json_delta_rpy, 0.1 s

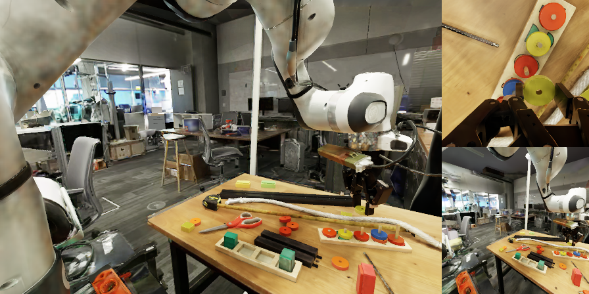R 700 -121 100, 5 -1 -100, 49 87 1, 35. Camera 65 -299 395, 62 76 -21, 77 -64 -3

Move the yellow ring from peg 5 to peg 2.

{"arm": {"position": {"x": -3.7, "y": 5.6, "z": -3.4}, "grip": 0.00}}
